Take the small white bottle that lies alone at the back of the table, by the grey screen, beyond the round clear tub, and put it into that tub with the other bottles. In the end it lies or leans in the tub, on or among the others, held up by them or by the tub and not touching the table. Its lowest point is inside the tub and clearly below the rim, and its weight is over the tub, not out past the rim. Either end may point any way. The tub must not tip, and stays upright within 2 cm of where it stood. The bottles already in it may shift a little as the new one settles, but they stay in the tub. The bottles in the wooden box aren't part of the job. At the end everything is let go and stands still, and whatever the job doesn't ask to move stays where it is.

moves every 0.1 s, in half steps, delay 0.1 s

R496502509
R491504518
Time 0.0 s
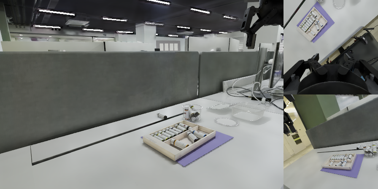C513 R583499364499600502599502489085

R479510541500496500500
R472514558502494500500
R457524587502488500500
R448530603502486500500
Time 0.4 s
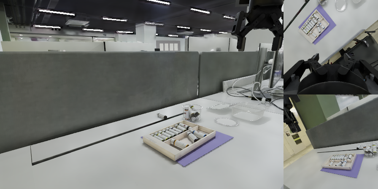C513 R579501373498600503600502492085

R439540619502482500500
R438544624504480501500
R438550626506478501500
R438552624506476501500
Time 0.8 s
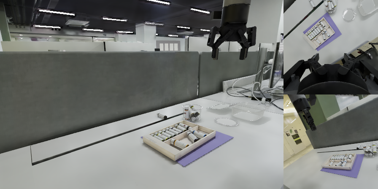C513 R567510398497600506600502506085

R437556622504476499500
R439560621504474499500
R439566621504474499500
R441568619506472501500
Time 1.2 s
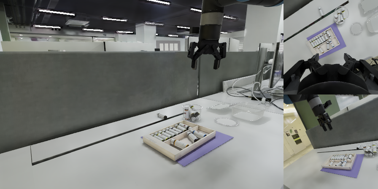C513 R556520421496599509598502522085

R441572617506474501500
R440574615506474501500
R440580613504476499500
R442582613504476499500
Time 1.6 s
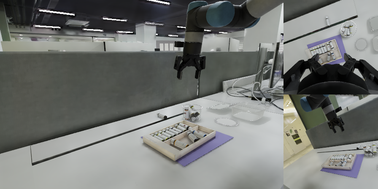C513 R546533442494599513593501536085

R443588610504478499500
R445590608504478501500
R446596602502480502500
R447596599502482500500
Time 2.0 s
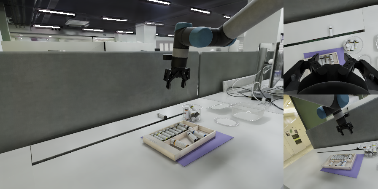C513 R538546459492599514588500547085

R453594586502490500500
R458588577500494500500
R468574557
R474564546
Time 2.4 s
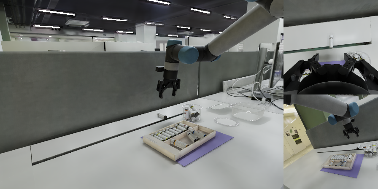C513 R530560474491598515586500551085

R484544525
R489534516
R494518503
R496512499
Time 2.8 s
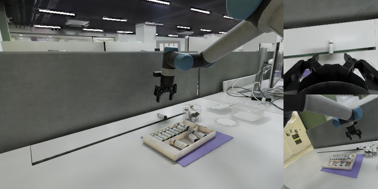C513 R528566479491598515586500551085

R497506496
R497506496
R499508494
R499508494
R499506496
R499504496
